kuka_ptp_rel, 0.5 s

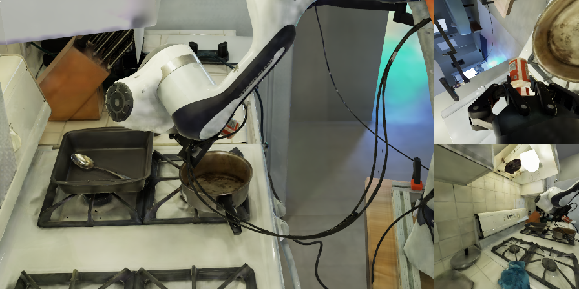R joints -17 24 30 -109 -53 81 78, 493 -114 168, -37 -78 -51, 53 28 -80, 44. Camera 293 1054 857, 14 -83 -54, -99 -17 0

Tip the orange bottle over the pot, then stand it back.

PTP_REL {A1 5.84, A2 8.38, A3 -0.63, A4 8.22, A5 -0.14, A6 -12.07, A7 -4.82}
GRIP(3.8)
